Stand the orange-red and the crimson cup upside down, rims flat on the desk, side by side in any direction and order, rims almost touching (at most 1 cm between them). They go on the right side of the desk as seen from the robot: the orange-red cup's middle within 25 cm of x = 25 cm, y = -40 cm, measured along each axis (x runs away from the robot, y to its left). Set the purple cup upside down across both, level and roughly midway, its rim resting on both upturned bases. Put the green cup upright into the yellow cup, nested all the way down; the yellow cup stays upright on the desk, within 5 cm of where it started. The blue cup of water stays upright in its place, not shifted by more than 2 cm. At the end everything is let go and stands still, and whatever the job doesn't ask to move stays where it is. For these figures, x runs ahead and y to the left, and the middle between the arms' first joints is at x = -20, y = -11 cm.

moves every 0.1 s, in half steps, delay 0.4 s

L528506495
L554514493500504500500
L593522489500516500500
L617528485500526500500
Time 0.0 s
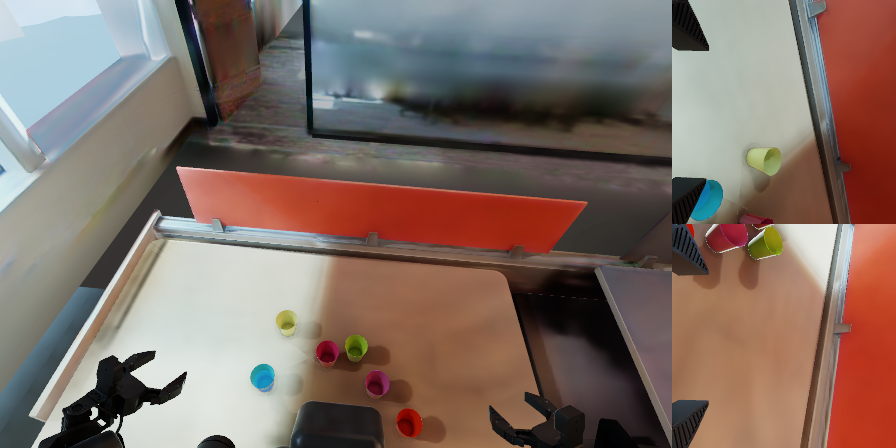C548 R614744319471558576595506532108e592755223 L397743339538557573588501453108e399749230

L635532482498534500500
L641534479498538500500
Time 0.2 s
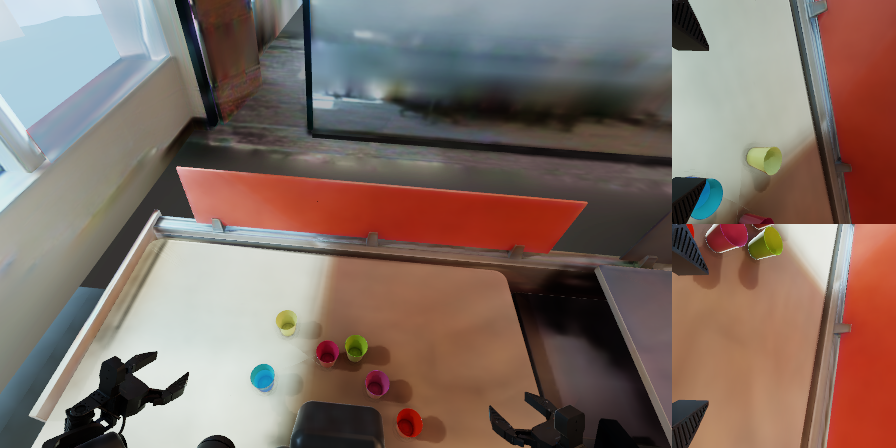C548 R614744319471558576595506532108e592755223 L399744339538557573588501453108e400750229

L645536479498538502500
L644536477498536502500e483476486
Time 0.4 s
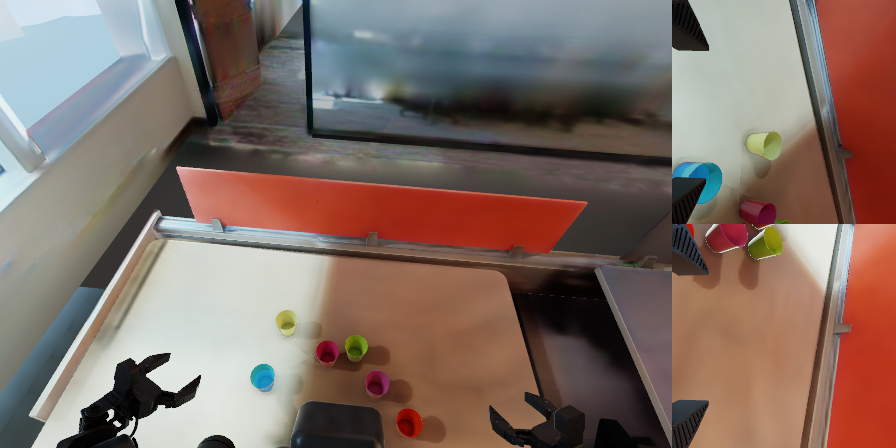C548 R614744319471558576595506532108e592755223 L412747337544557569584502445108e404751227

L646534477498538500500e466474501
L646536475496538500500
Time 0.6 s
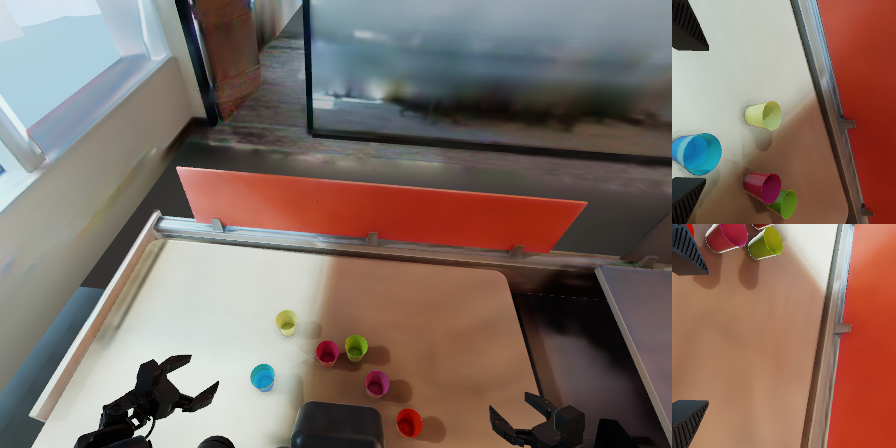C548 R614744319471558576595506532108e592755223 L423749336551557565578502437108e405751225

L646536475496538500500
L646532473498538500500
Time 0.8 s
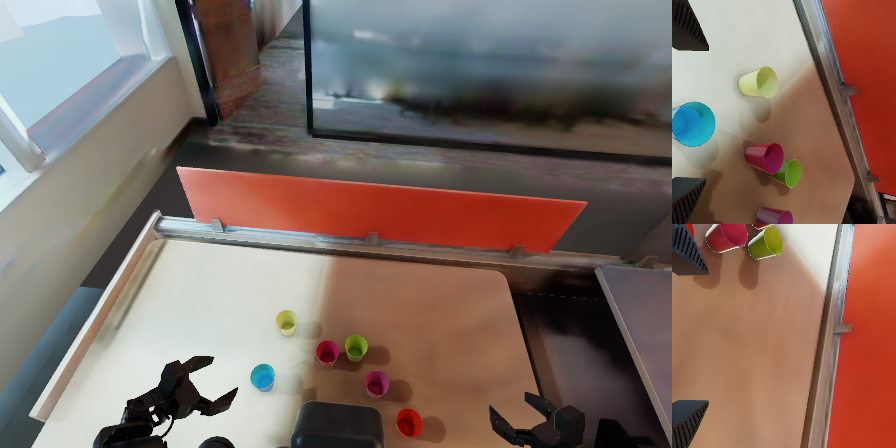C548 R614744319471558576595506532108e592755223 L436753335558558558570503428108e405750224

L646530475498538500500
L646530475498540500500
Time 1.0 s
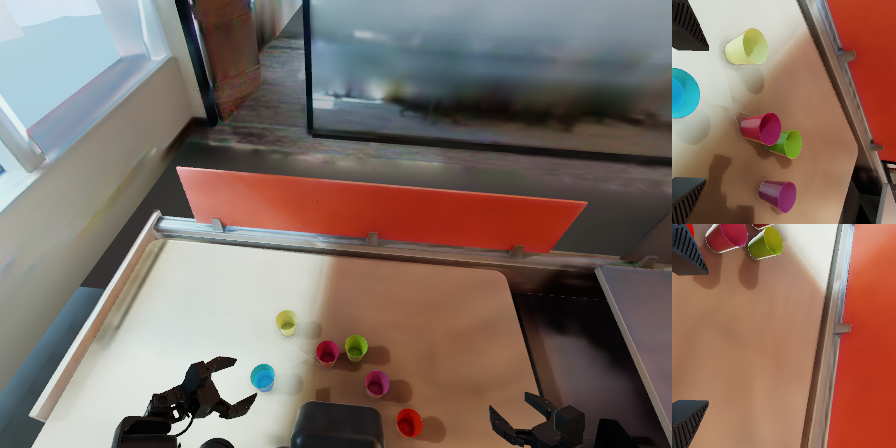C548 R614744319471558576595506532108e592755223 L451756333564558550560503420108e401748225

L646530475498540500500e461512662
L642534475498540500500e488516674
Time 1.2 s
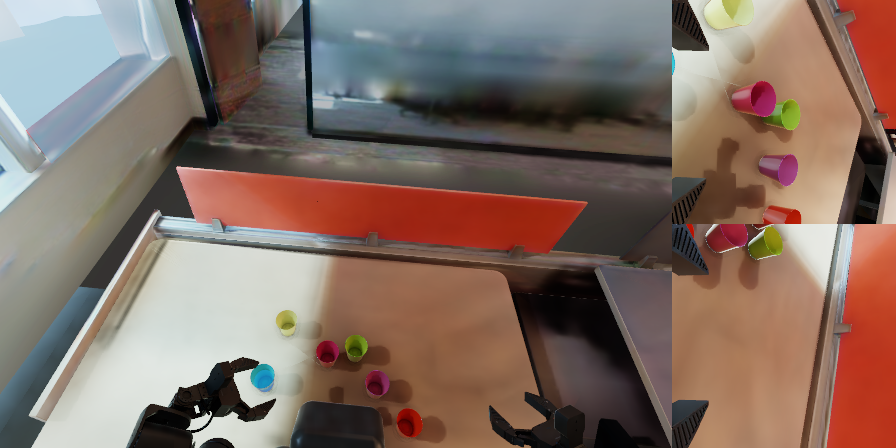C548 R614744319471558576595506532108e592755223 L465760331569559541550502413108e396747231

L639534477500542502500
L640534477498542502500
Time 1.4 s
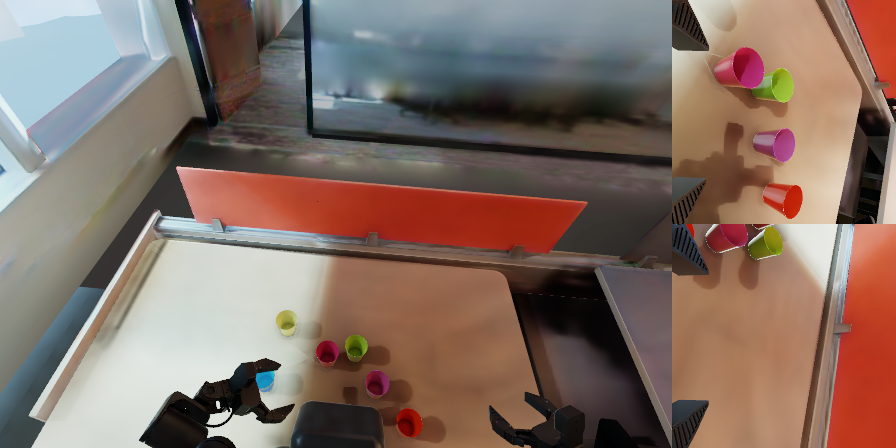C548 R614744319471558576595506532108e592755223 L479763329574560532538502408108e391749243

L640534477498544502500
L640534475500546502500
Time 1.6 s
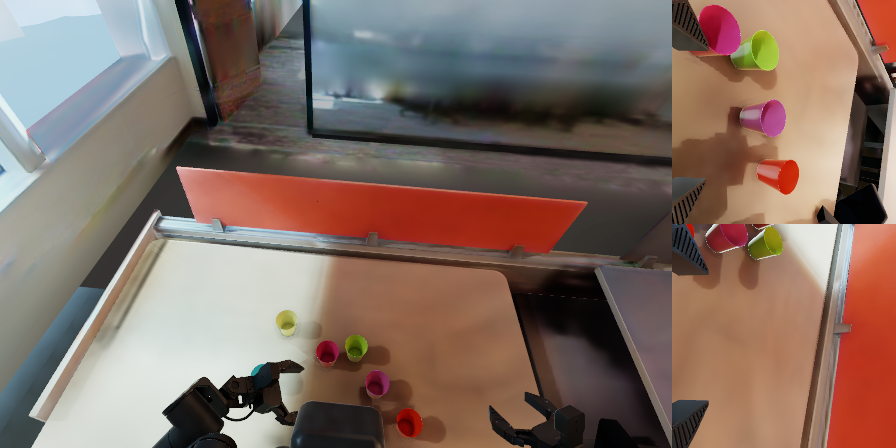C548 R614744319471558576595506532108e592755223 L497767326578560519522502403108e388751263

L636538475500548502500
L634540476498550504500
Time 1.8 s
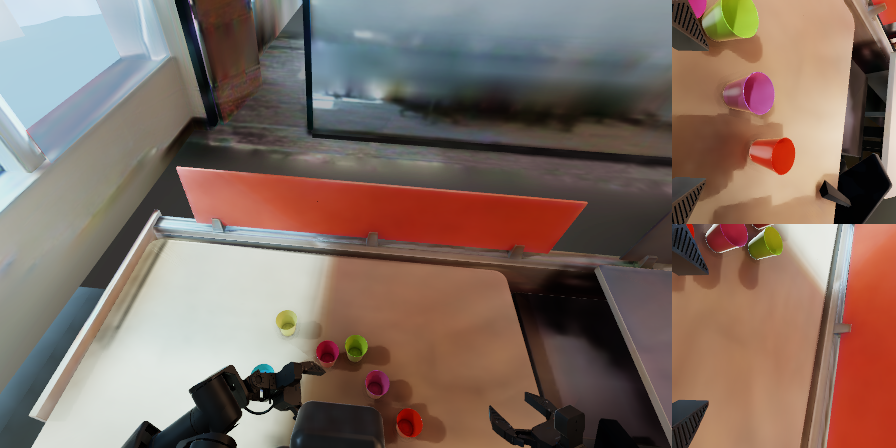C548 R614744319471558576595506532108e592755223 L508769325579560510512502401108e391753276

L615540481500544504500
L599538485500536504500
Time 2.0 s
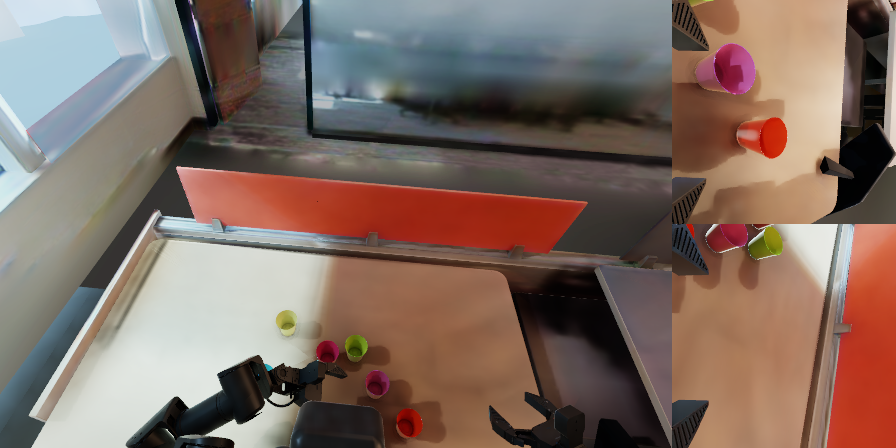C548 R614744319471558576595506532108e592755223 L525773322580560495493501400108e403756293

L573536487500520504500
L555532489500510502500
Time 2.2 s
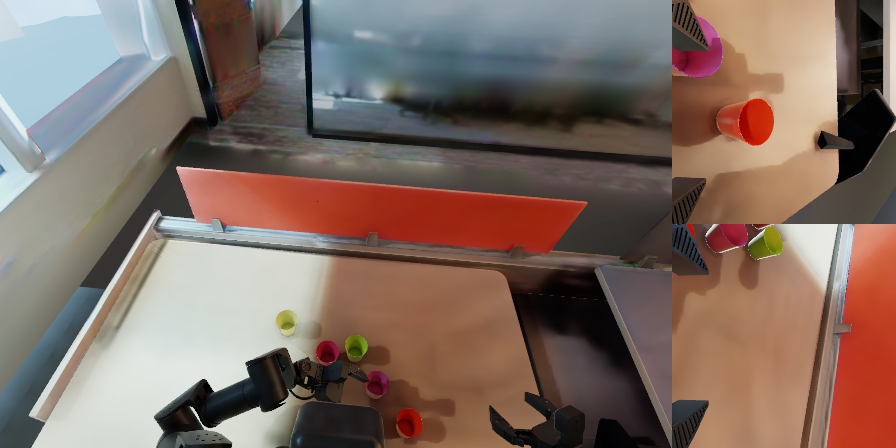C548 R614744319471558576595506532108e592755223 L536776319578560484479501402108e411757302

L528520493
L508508497
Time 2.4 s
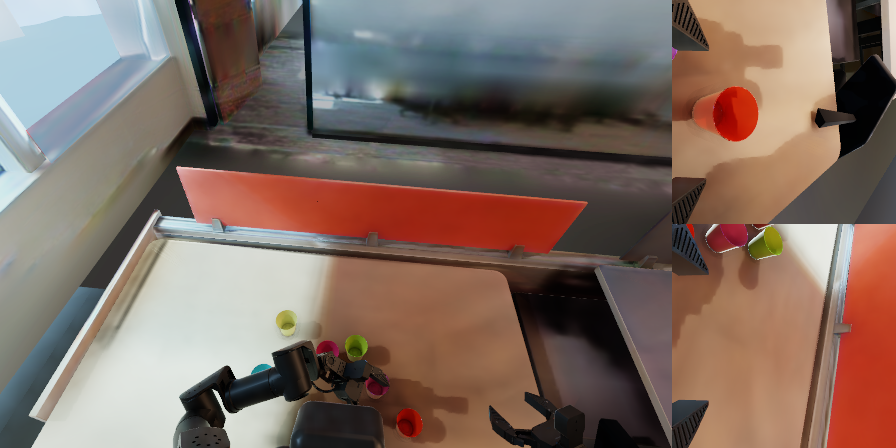C548 R614744319471558576595506532108e592755223 L547779317574561472465501406108e422756310

hold
hold
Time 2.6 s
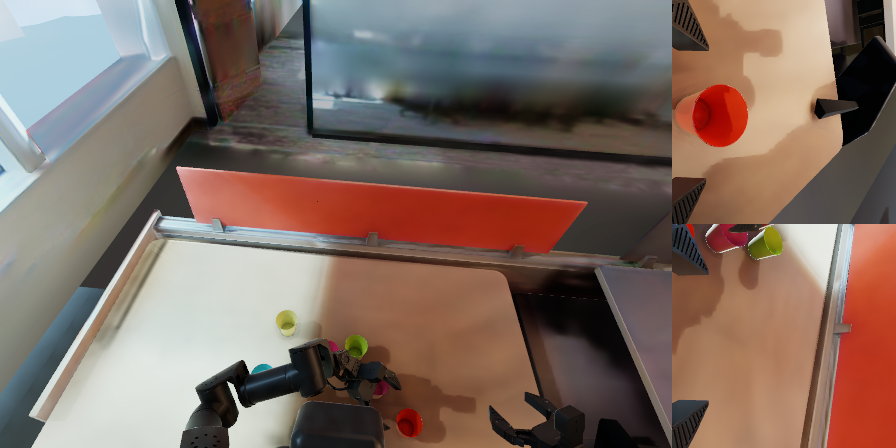C548 R614744319471558576595506532108e592755223 L554782316572561468459501409108e429756313

hold
R490500505 L513514491
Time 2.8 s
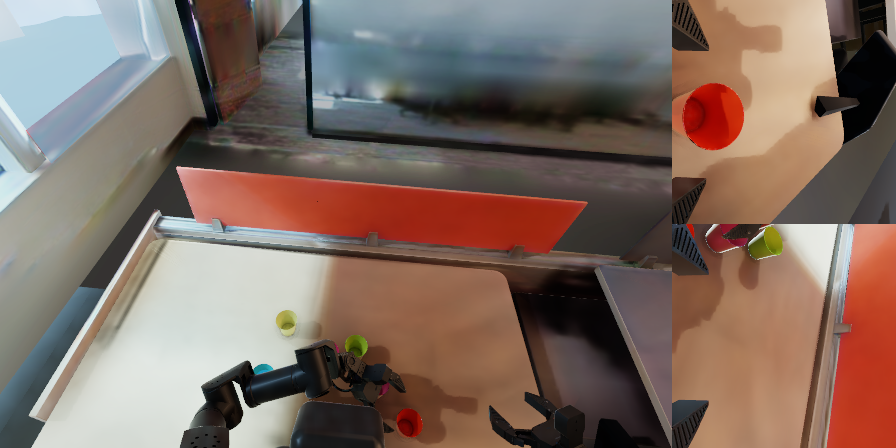C548 R614744319471558576595506532108e592755223 L556784315572561467458500409108e431756314

R483500510 L526526482
R473498515500496504500 L532532475498500500494
R468498519499492506500e518488498 L528530477498500500494
R460498524499488510500e528484501 L522524482498500500488
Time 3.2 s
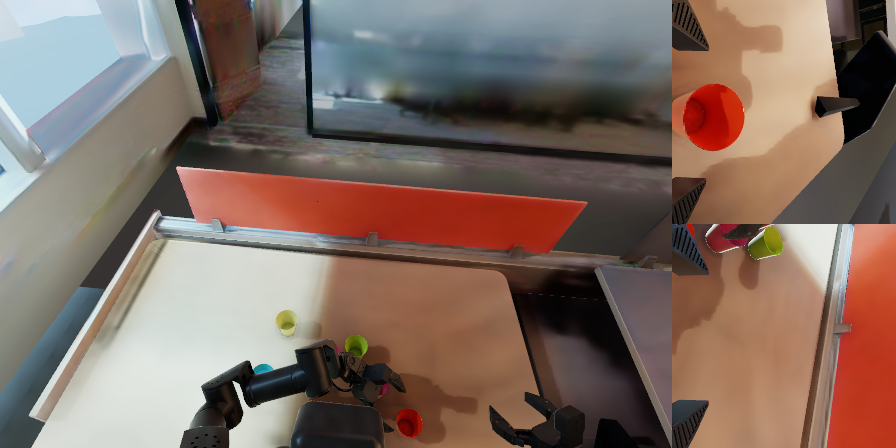C548 R614744319471559576595506531108e592755223 L557784316572562468458501409108e432756314

R460498520497486512500 L521520484498500500490
R454498524497484516500 L515516491500500500486
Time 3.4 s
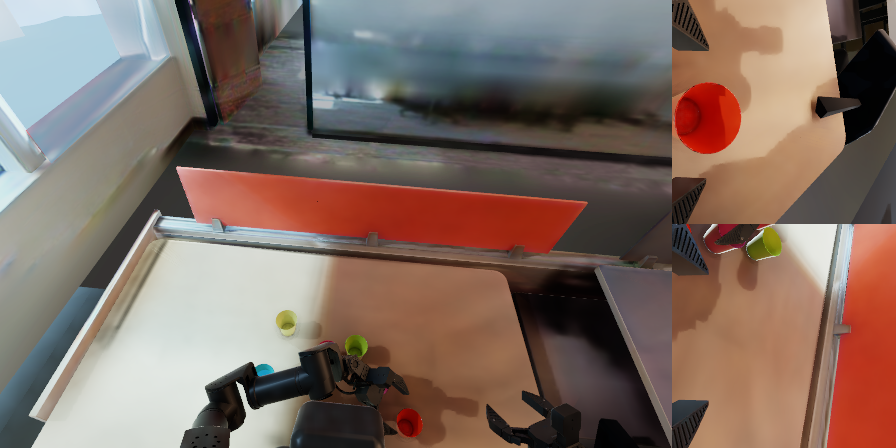C548 R612744320471558576595507532108e592755223 L560787314572562467458501409108e434757313

R444498529496480520500 L511514491500502500490
R441498532496480522500 L506508495500500502468e505494508
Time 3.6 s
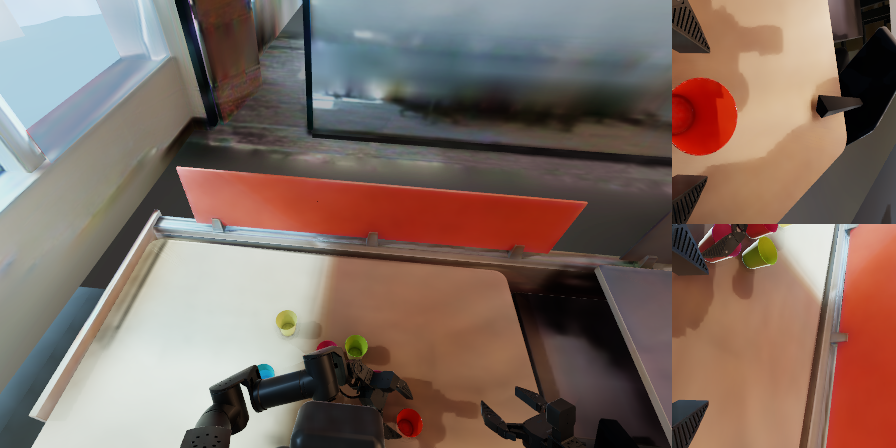C548 R608744322466557574593510535108e594754224 L562789312572561467458501409104e436758312

R441496534496482522500e530496539 L504504496498500502472e501492510
R439496534496486522500e526496540 L500502500500500500479
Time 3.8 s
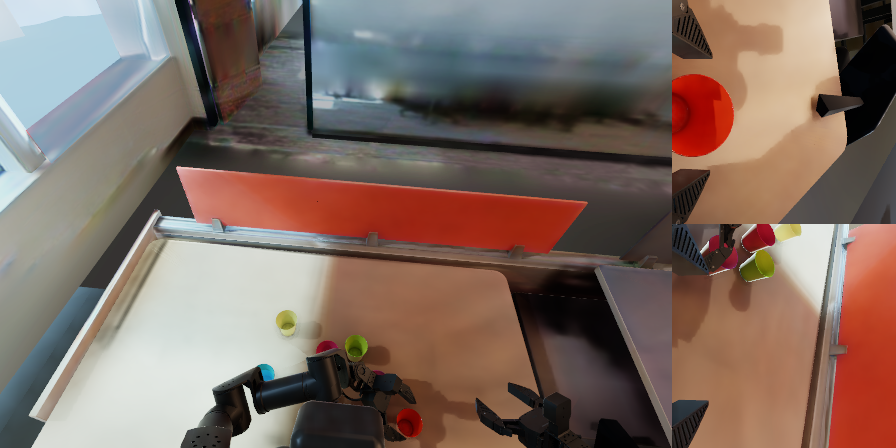C548 R604744324460556572591515539108e597753226 L564791311572561467458500409096e437759311

R443496531494488521500 L500502500500500500487
R441494532494488523500 L496478502500500500487
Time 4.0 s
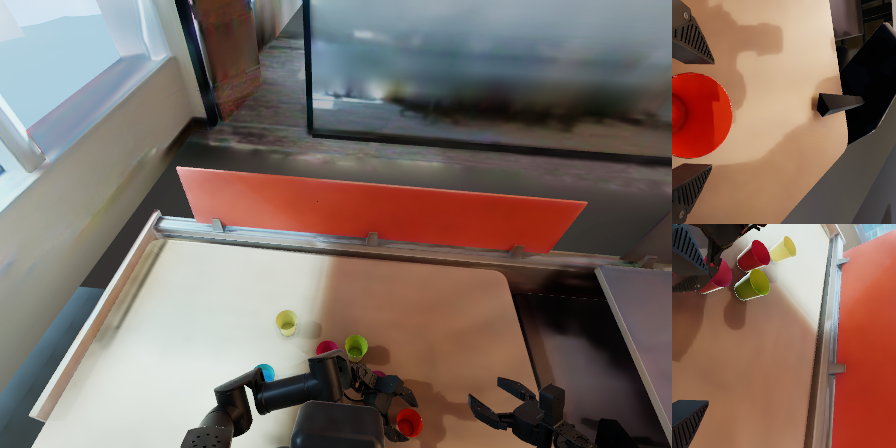C548 R598744327451554568586522545108e600753229 L565792310572561467458500409088e438759312

R446494529492490523500 L496452504500500500487
R449496531492494523500 L488416521489490493490
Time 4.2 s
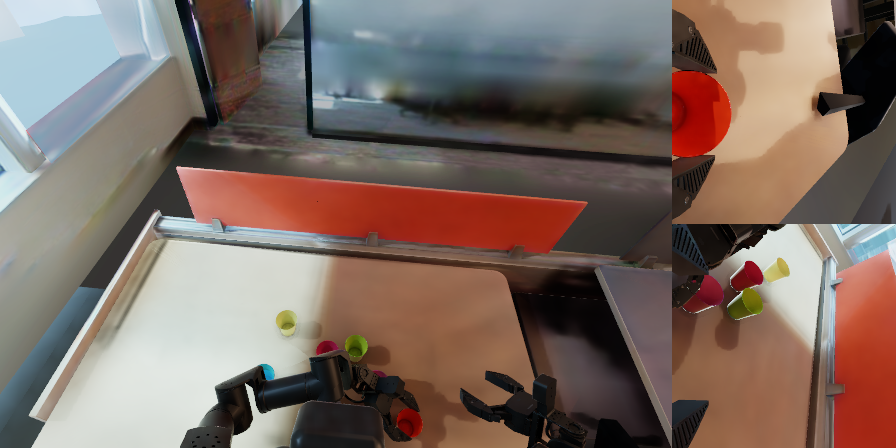C548 R592744331442550564581530550108e602753233 L565792310571562467458500409077e438758312

R445496531492494523500 L479400532479478488490
R443496531492494525500 L468412545466464481490
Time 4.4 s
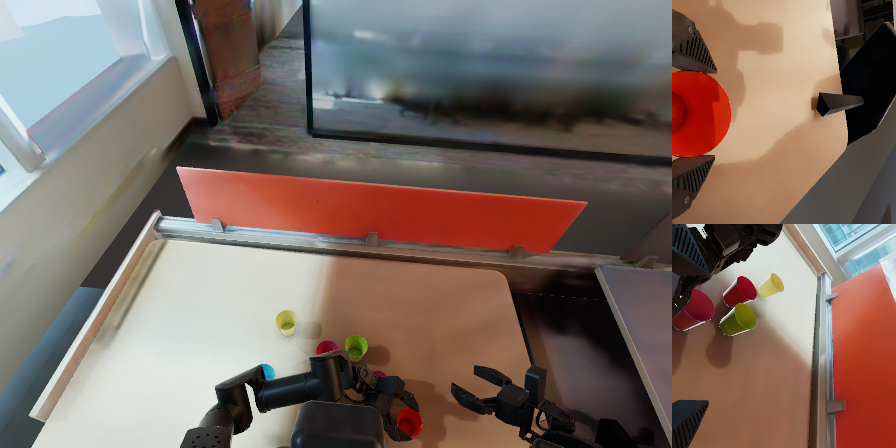C548 R585744334436547560576537553108e605752236 L565791310571562467458500409077e438758313

R443498531490496525500 L466426545458458476490
R441496532488498525500e506498522 L457444554453454474490
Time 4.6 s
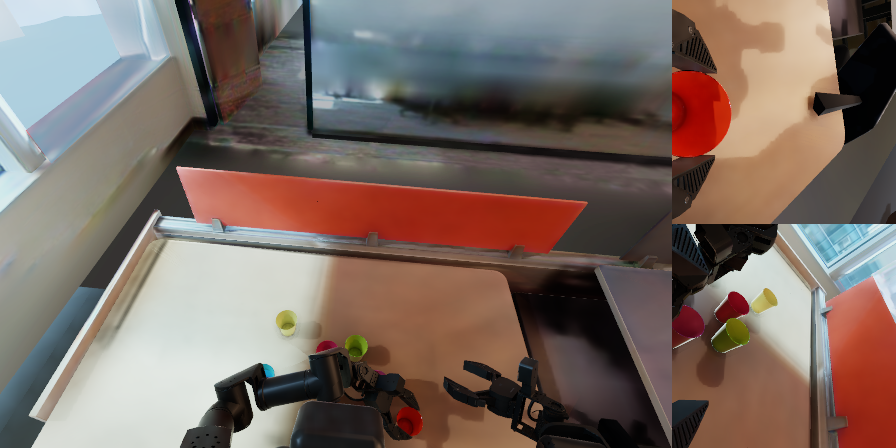C548 R579743337430543557572544554108e608750238 L564786311572561466459498409077e438757313

R441496532488498525500e514488503 L453446559453454474490
R442504529486500523500 L444454567454454476490e481536405
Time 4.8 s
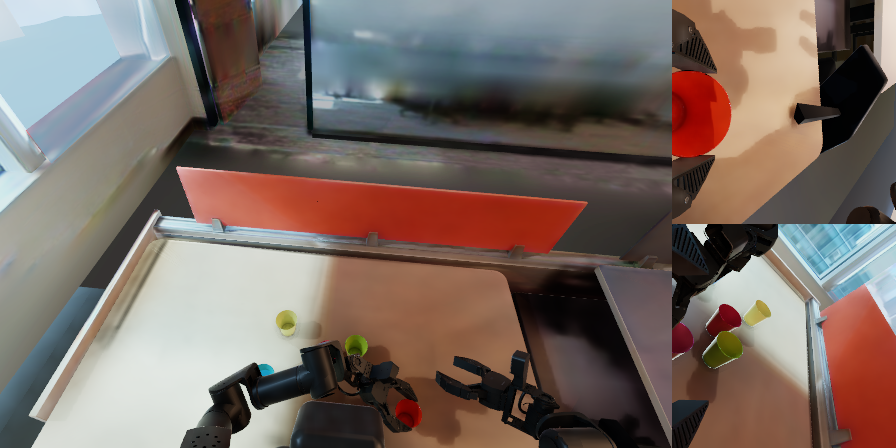C548 R572743341425538554565553553108e609750243 L562773315580551469470489405077e434760309

R440506528484502526500 L442452570453454474490e494530408
R440504530484504526500e513484491 L437458578454454476490
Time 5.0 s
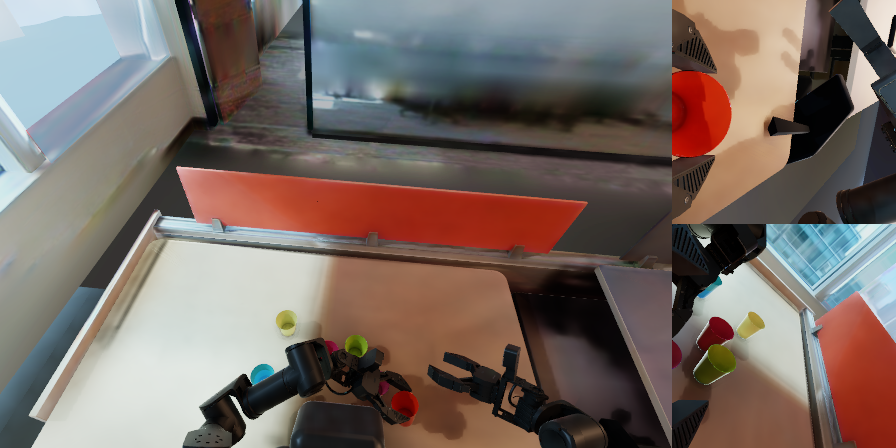C548 R568742343422534553562559552108e609750245 L559769319586542473480479404077e432763303

R440504530482506526500e511486493 L435462578452454476490
R440510524480506524500 L431466585454454476490
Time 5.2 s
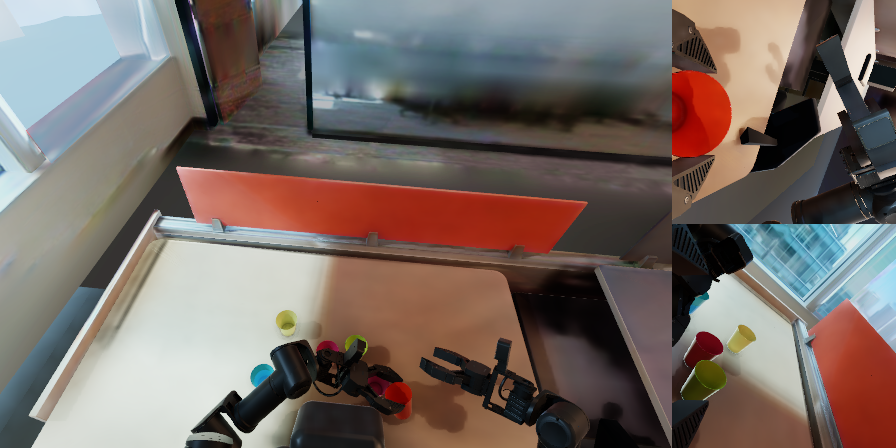C548 R562741347420529552556566550108e610750246 L554763325593531481493464407077e430768293

R442506523480506526500 L427470585453454474490e538510428
R446502525482508526500 L424474589453454474490e539506440
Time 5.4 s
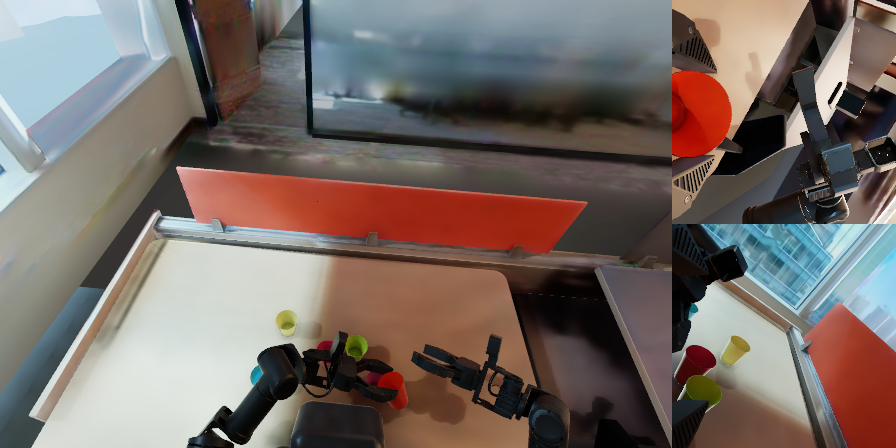C548 R556741350418524552550573546108e611749246 L548758332598520492503450414077e430771284

R450502525482510526500 L424482591452454476490
R452500522480510524500 L426482587452454476490
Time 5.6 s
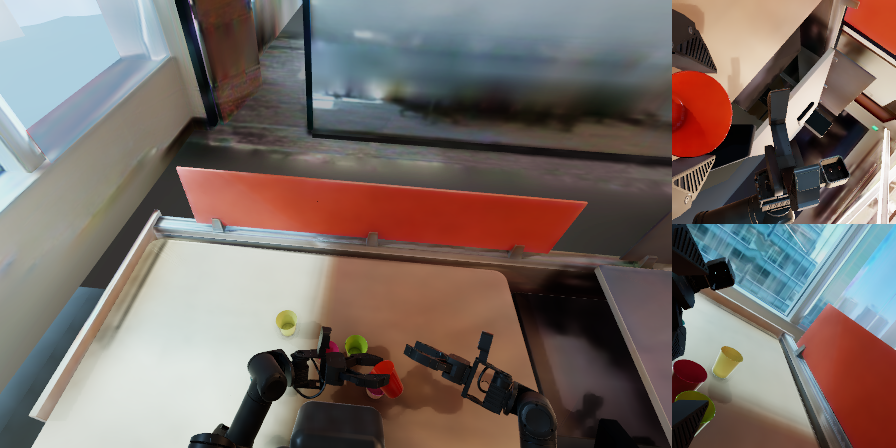C548 R551741354418520553545580540108e612748245 L542754340599511505511435425077e434773276

R454498520480510524500 L424486587454454476490e492498461
R458496520482510524500 L427490583454456476490e485498465
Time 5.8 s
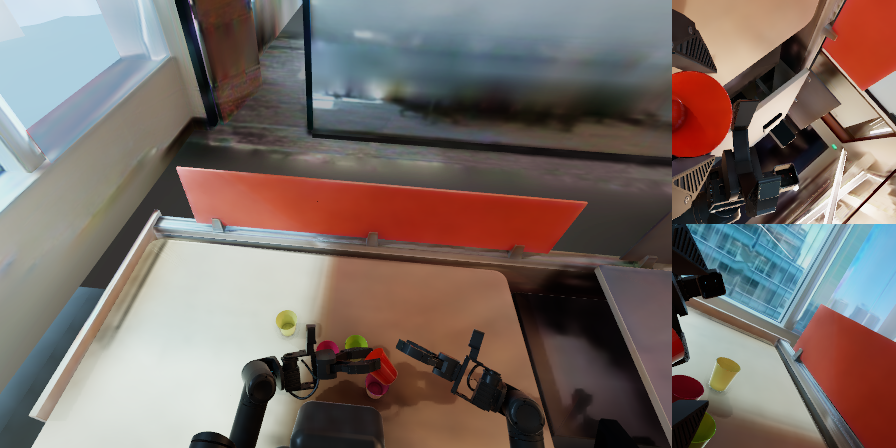C548 R545741356418516554538586533108e610749246 L535750348598504519515423439077e439774269

R459498518482512524500 L435492576452458478490
R463498517482512522500 L440488568458462478490
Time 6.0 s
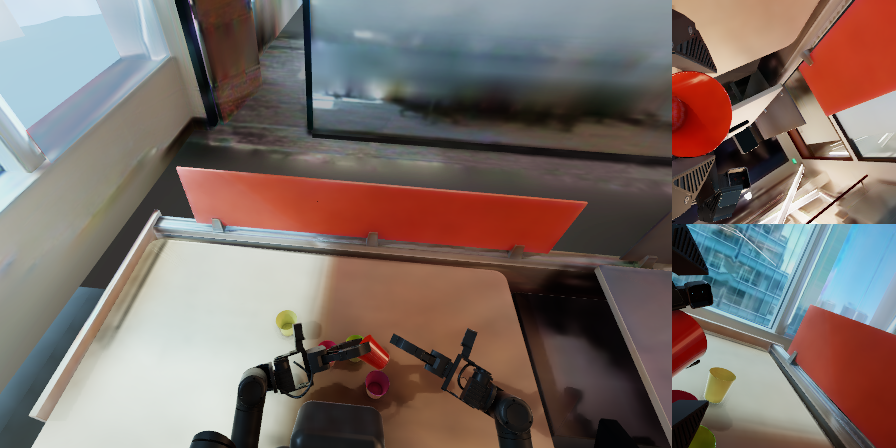C548 R541741359419512557532591525108e608752246 L528747357594500535517412456077e442774264

R463498515480512522500 L442482566462464477490e500500498
R465498517480512522500 L455486554475476486490e480502518
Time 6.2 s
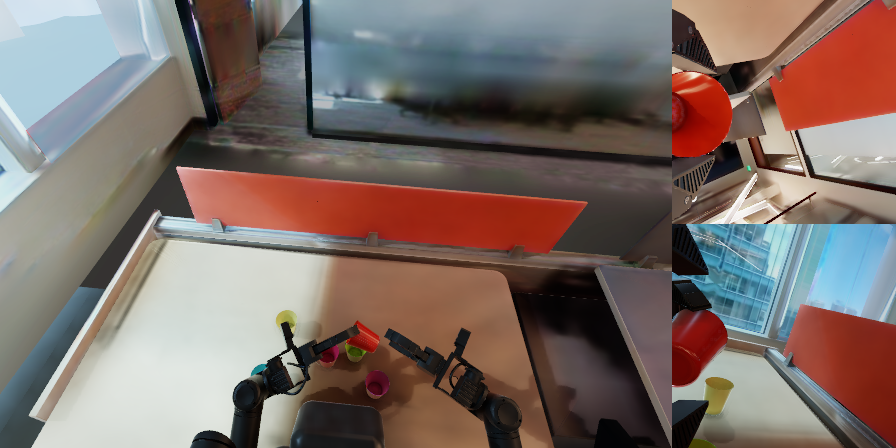C548 R537741362420510559525595518108e605754246 L520745367586499550514405474077e442774260

R463496517482512522500 L469484539489490495490
R467496517485510515500 L482490524
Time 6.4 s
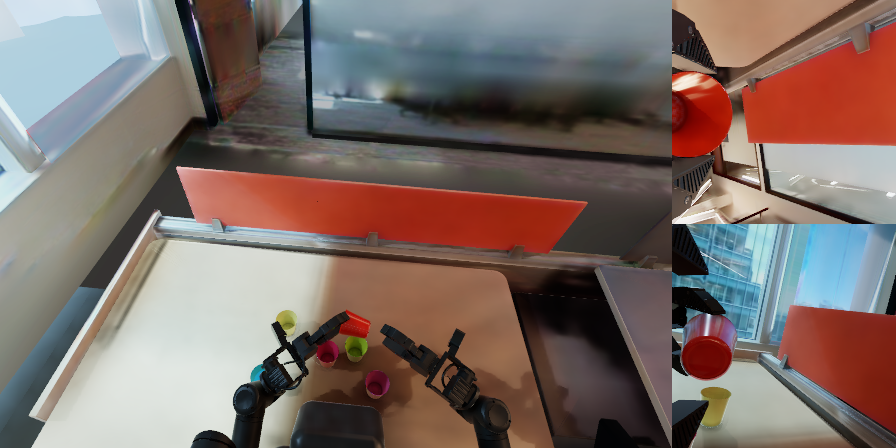C548 R534741364423508563518598510108e601757246 L512745375578503563510401492077e442774258

R467496515491506513500 L491498511e461498516
R475496514495504509500 L496502502e449496511
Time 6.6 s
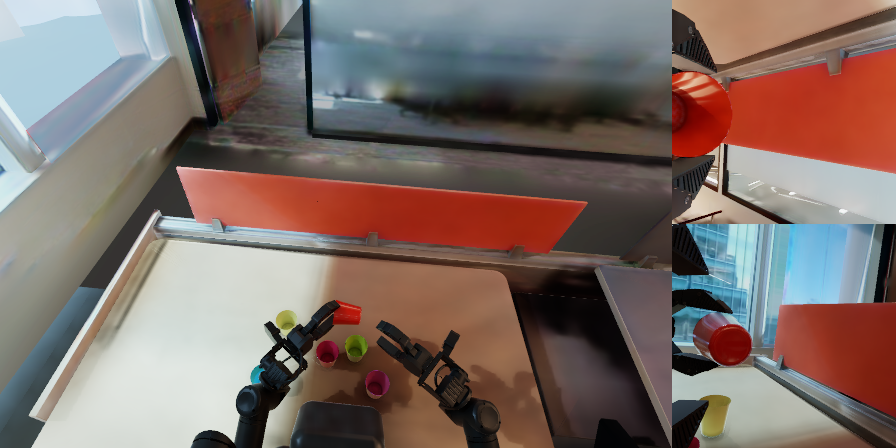C548 R531742366425507566511599502108e597759245 L506744382570506571503400506077e442774258

R479500512
R489498507 L504496498
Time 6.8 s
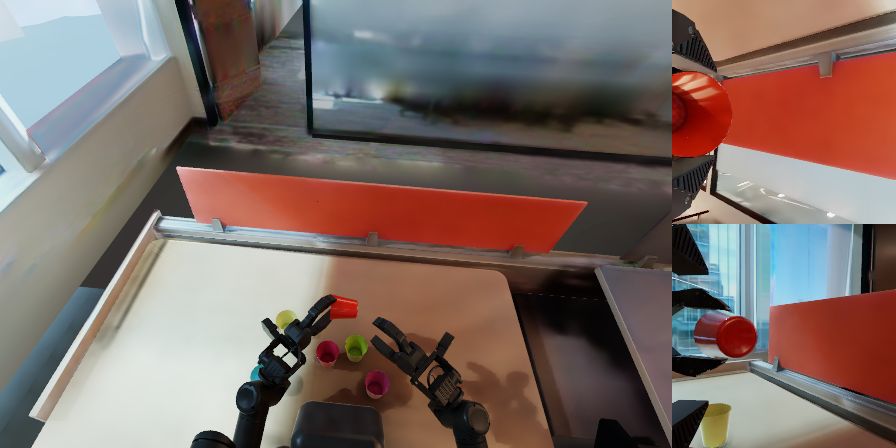C548 R528742368428506569504600495108e593762245 L504742385568507573501400508077e440774261

R494498503 Le486498503
Le482498504
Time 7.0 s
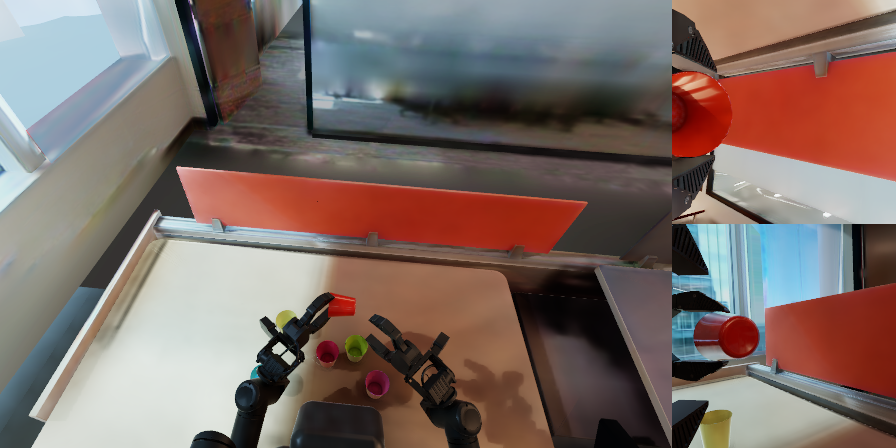C548 R525741369429506570500600492108e589764246 L503742386568507573501400509077e437774262

hold
hold
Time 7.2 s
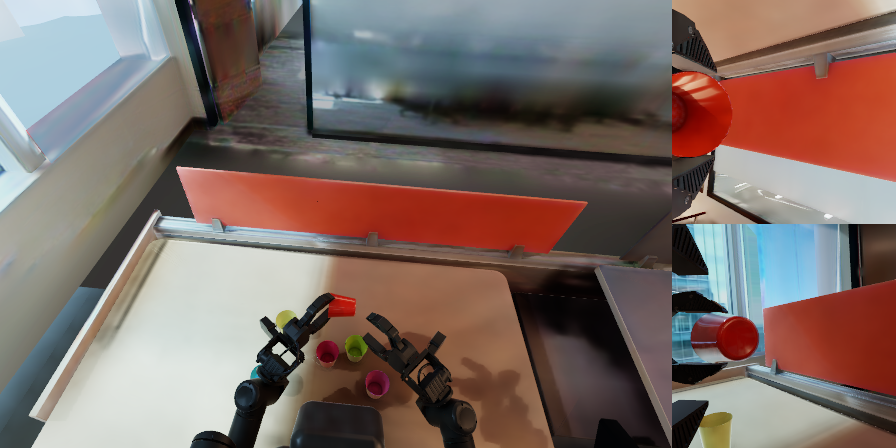C548 R523741370429505570499600492108e588764247 L503742386568507573501400509077e434774263

hold
hold
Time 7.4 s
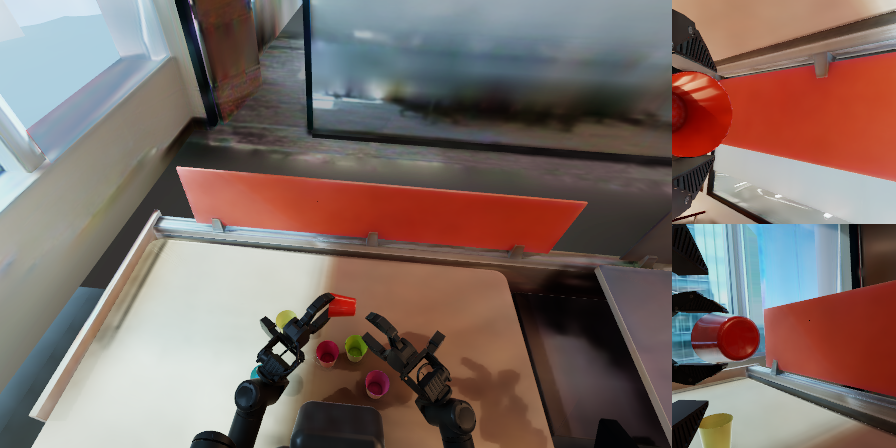C548 R523741370429505570499600492108e588765247 L503742386568507573501400509077e434774263

hold
hold
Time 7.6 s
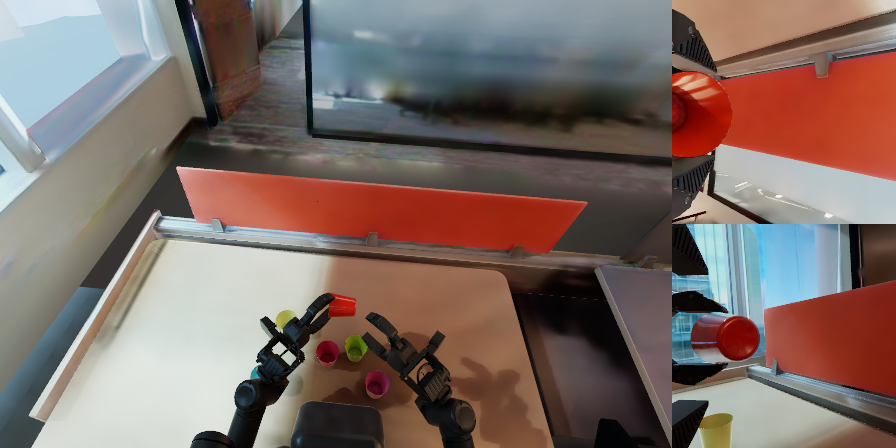C548 R523741370429505570499600492108e588765247 L503742386568507573501400509077e433774263

hold
hold
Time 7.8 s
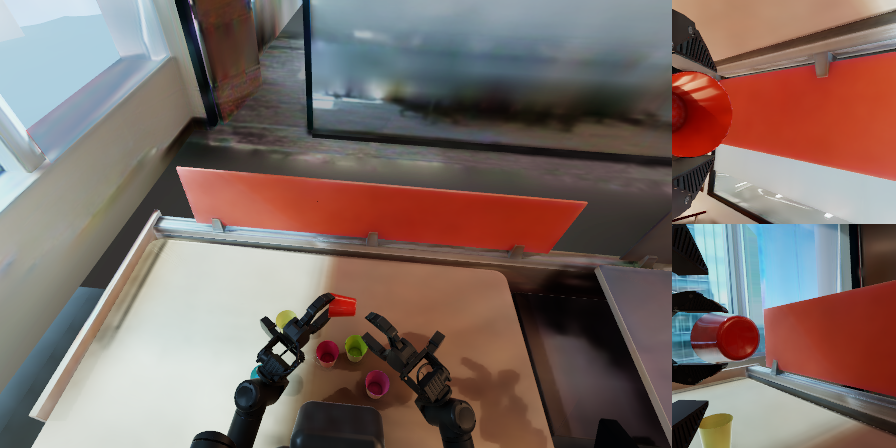C548 R523741370429505570499600492108e588765247 L503742386568507573501400509077e433774263

R484502522
R468504541
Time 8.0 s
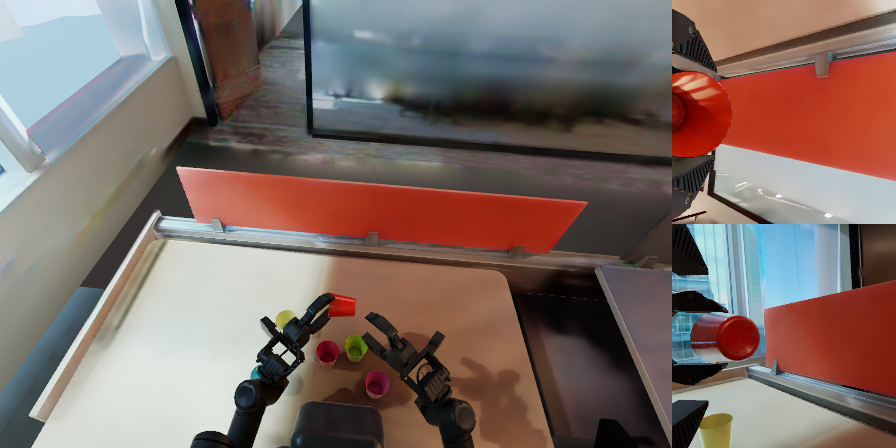C548 R523741370429505570499600492108e587765248 L503742386568507573501400509077e433774263

R460500544500500502491 Le461494512
R461498540500500502491 Le449492515
R467498531500498502483e497500538 L504502498
R472498527500498500486e507496533
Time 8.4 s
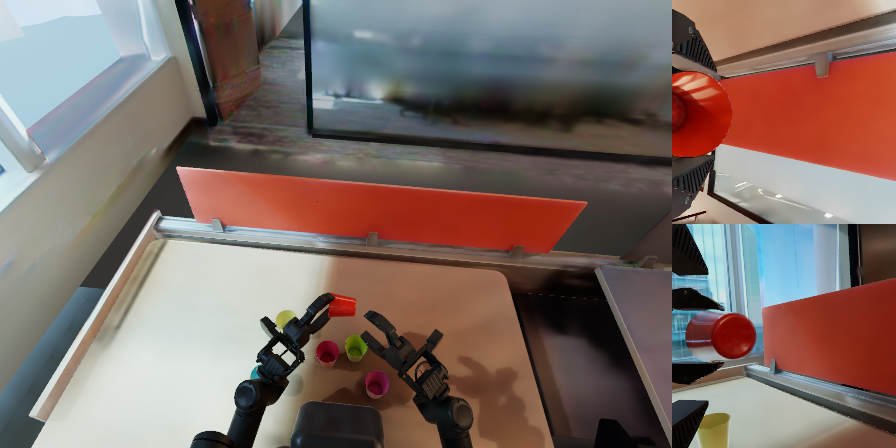C548 R521742373430506571500600491108e586765250 L503742386568507573501400509077e432774263

R482500518500500500481 Le463492511
R485498511502500500487 L496504502e455490514
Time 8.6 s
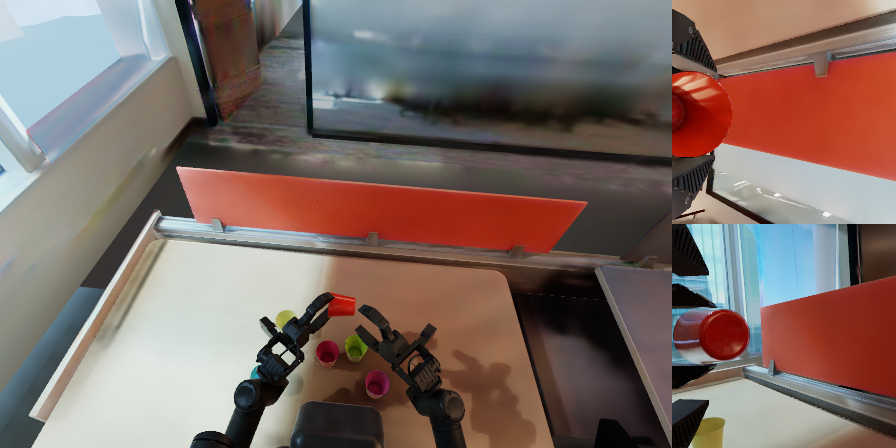C548 R516742379430506571499600491103e584766256 L503742386568507573501400509077e429773264

R491500507502500500460
R496498502500500500465
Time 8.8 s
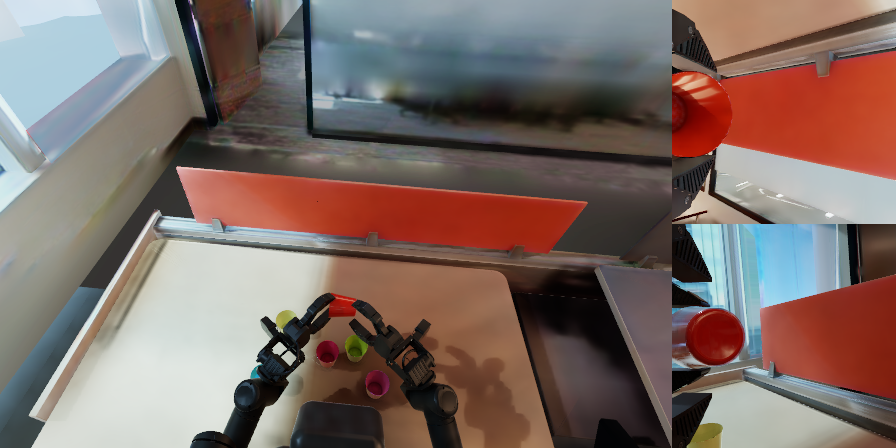C548 R514742381429505571498600491096e583767258 L504742386568507573501400509077e427773265

R498498500500500500473e514494503
R500498500500500502486e516494503 Le479494508
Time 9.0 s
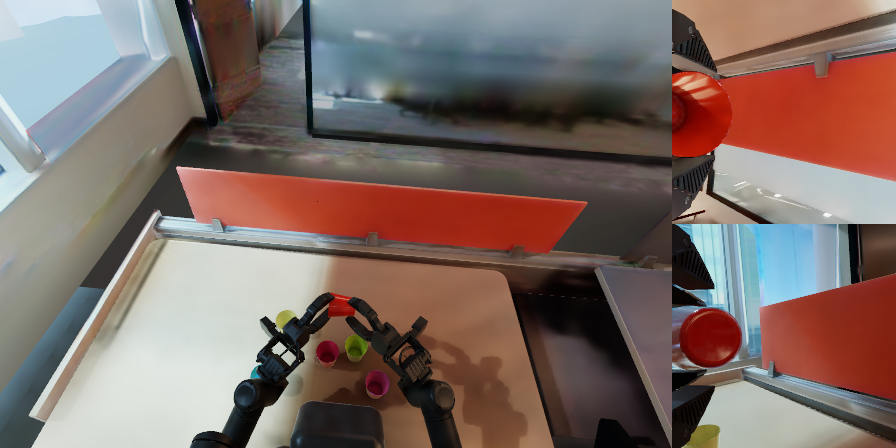C548 R512742383430505571499600491086e583766260 L503742386568507573501400509077e425772266

R500496498500498500486 L500500498500500500522e476494506
R500496500500498500486 L498500496500500500522
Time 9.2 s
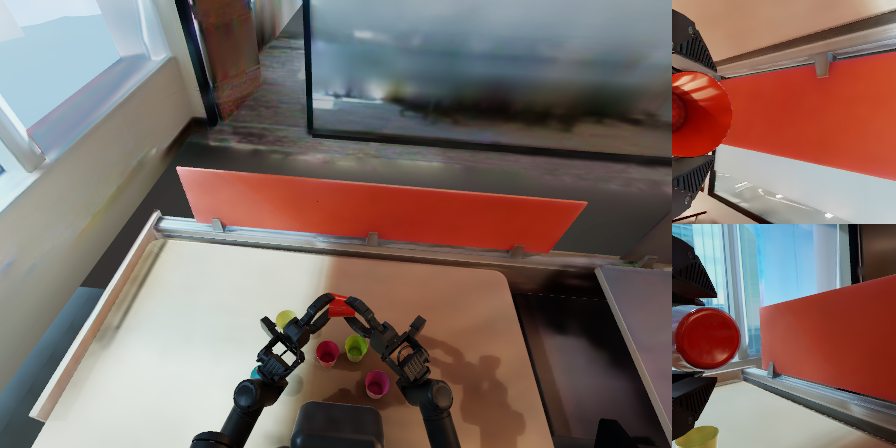C548 R512742383430506571499600491063e583766261 L503742386568507573501400509077e423772266

R526502500 L484506477500500500528
R552508497 L468514461500500502518
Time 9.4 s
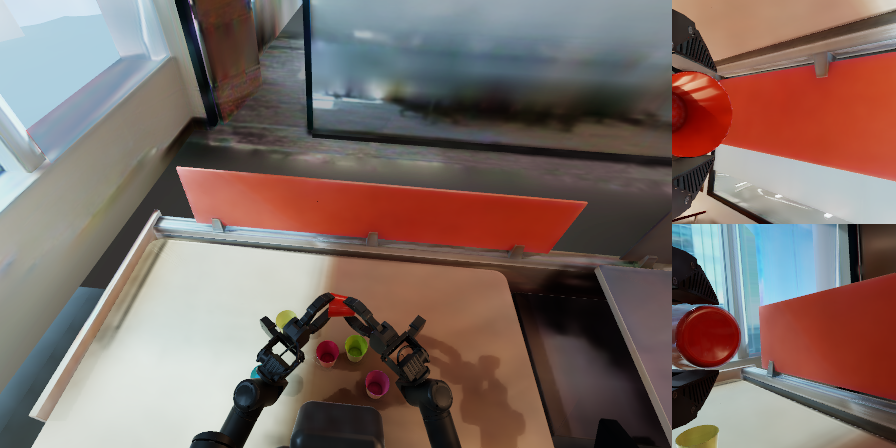C548 R512743383430506571499600491063e584766261 L503742386568507573501400509077e423772267

R580526499502498476490 L466530453508512523510
R592536500504494455490 L470538453518522545500
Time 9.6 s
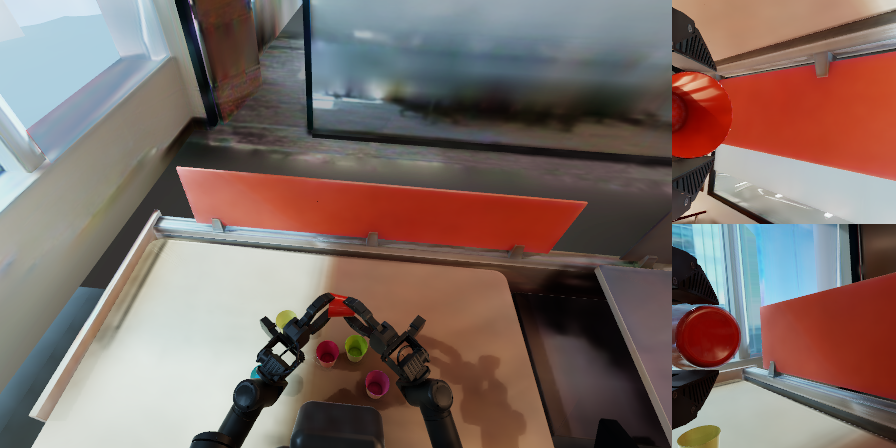C548 R511742383429506570499600491063e585766261 L503742386568507573501400509084e421771267

R603540505507492441490 L468540461523524554500
R603546505506490437490 L474542462523524554500
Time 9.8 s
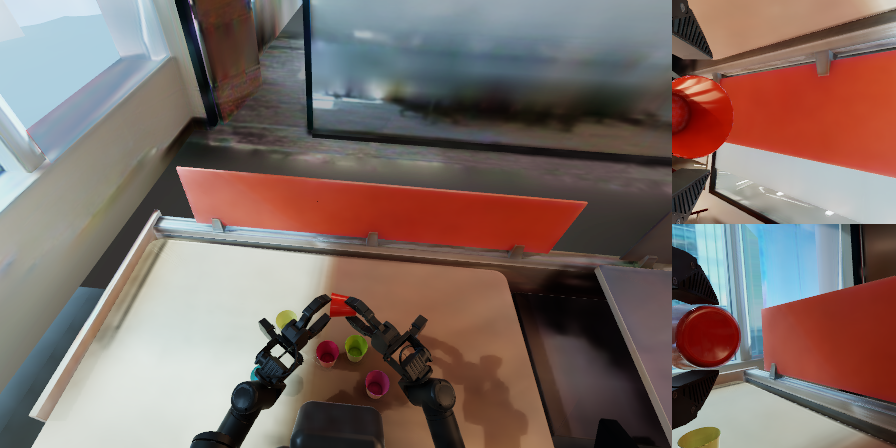C548 R514742383429505570498600492063e587765261 L502742383568507573501400508101e418770265

R605552504506490435490 L479544464523524552500
R607554506506490435490 L481548464523524552500
